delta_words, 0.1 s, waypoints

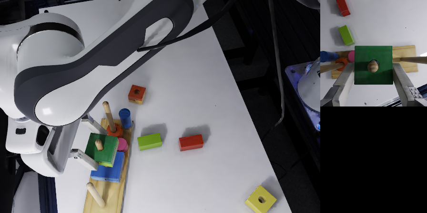R -137 669 268, 38 92 -6, -18 1 -98, 59. Camera 815, 0 87 49, 100 0 0

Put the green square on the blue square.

R left 4 down 53 away 1 ccw 1 close 40
